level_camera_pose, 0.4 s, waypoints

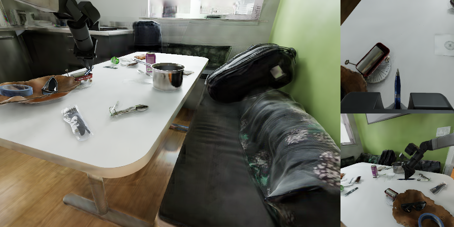R -340 188 713, -17 76 63, 98 10 15, 8. Camera 299, 2 48 87, 100 -4 0
R415547428483576563598510515008

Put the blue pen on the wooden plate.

R389546425459570559588514545000
